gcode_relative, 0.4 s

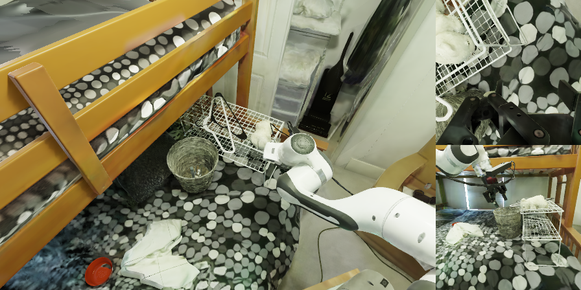R 532 2 414, 43 -15 -89, -89 -25 -39, 75. Camera 21 418 1213, 65 -19 -74, -28 -96 0

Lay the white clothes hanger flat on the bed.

G91 G1 X32.5 Y31.7 Z3.3 A-6.9 B-1.2 C14.0 S66.9
